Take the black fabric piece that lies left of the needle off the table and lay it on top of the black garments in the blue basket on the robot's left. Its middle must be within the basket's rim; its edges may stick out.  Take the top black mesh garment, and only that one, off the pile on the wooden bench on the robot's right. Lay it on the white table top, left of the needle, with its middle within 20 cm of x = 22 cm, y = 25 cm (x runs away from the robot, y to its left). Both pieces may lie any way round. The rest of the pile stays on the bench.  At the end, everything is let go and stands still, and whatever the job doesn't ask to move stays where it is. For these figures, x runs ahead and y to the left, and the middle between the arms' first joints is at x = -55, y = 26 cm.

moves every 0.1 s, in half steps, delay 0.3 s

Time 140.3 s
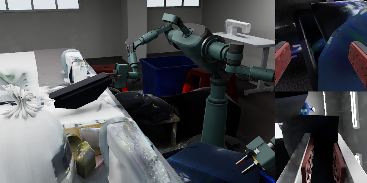C520 R449628670428479434515402516013e485600775 L609682507426567495493500600051e689598570

R499508502479502485500
R499512504472504477500
R502516501469504475500
R504516498467502474500
R517520483472502477500
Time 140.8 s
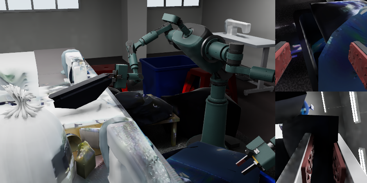C520 R449629670426477437508404526013e486603774 L609682507426567495493500600051e689598570

R528520468474504481500
R539520452484502488500
R545520444492500497500e547518438
R549520442e550514437
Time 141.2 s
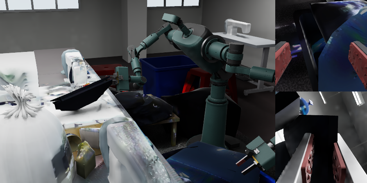C520 R451632668420477444493412547013e490611769 L609682507426567495493500600051e689598570

R549522442
R548526443
R548528443497500498500
R546528442
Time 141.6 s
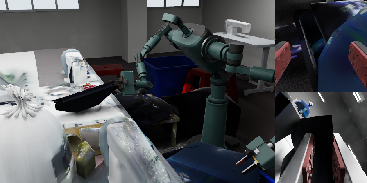C520 R459636657419476447491415552012e501617757 L609682507426567495493500600051e689598570

R548528443
R522520476503498500500
R496514509504498501500
R466512540509498504500
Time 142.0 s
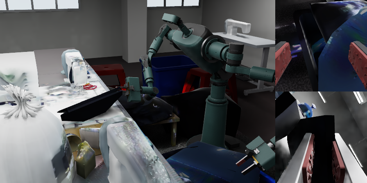C520 R469642645419476447491416553012e513622748 L609682507426567495493500600051e689598570

R456510555514498505500
R449508562519498508500
R450508560523496509500
R453514555530494514500
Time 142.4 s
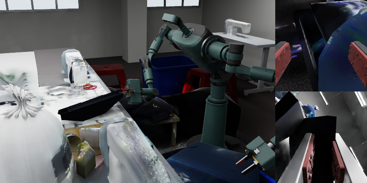C520 R467645648420477444491413549012e511623750 L609682507426567495493500600051e689598570

R456518552533494519500
R465520542532494518500
R472520532530494517500
R483514520519496511500
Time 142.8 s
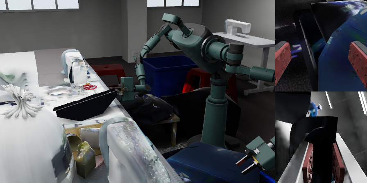C520 R458648660424482438498405531012e497617762 L609682507426567495493500600051e689598570

R488508513511496505500
R495504507506498502500e494486501
Re499490494
hold
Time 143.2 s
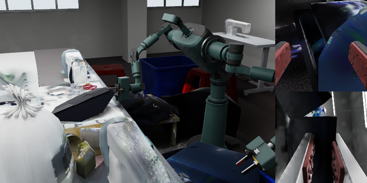C520 R452651666428486432506401513012e491612768 L609682507426567495493500600051e689598570

hold
hold
R500506497503500495500
R498510499510500490500
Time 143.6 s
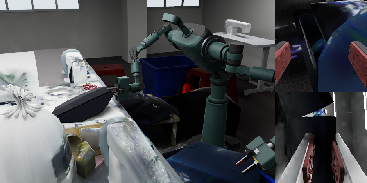C520 R452652666428487431508401511012e491610769 L609682507426567495493500600051e689598570

R497520498518500481500
R495526497525500476500
R495528497527500473510
R492528497528502471510
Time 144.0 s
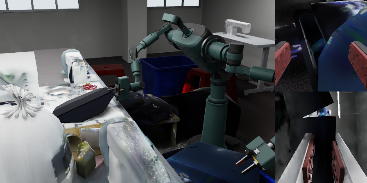C520 R453654666428495430502400506012e490608769 L609682507426567495493500600051e689598570

R495528497527502473521
R496528495527500473517
R498520496520500480532
R498510499512500487526
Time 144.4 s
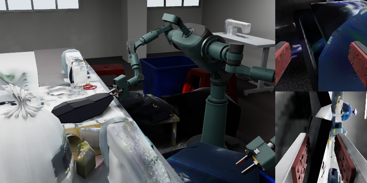C520 R452660665430523433482403485027e487599771 L609682507426567495493500600051e689598570

R502508504507500493513
R507502507
R520500517
R529500525
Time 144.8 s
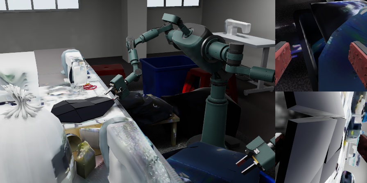C520 R451664665434541437469409473064e486593770 L609682507426567495493500600051e689598570

R538500537
R546498545
R551484549
R553470550
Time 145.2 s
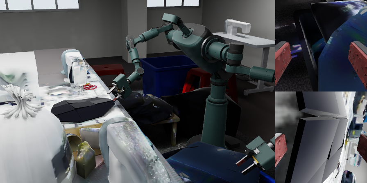C520 R456664669434542437469409472064e485592772 L609682507426567495493500600051e689598570

R550460550
R548456549
R548456547
R546458545
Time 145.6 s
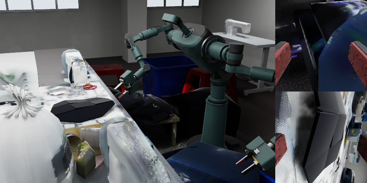C520 R467660679434542437469409472064e483588776 L609682507426567495493500600051e689598570

R531470532
R519482521
R509492509
hold
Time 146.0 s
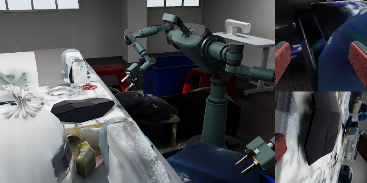C520 R477651688434541437469409472064e482582780 L609682507426567495493500600051e689598570

hold
hold
hold
hold
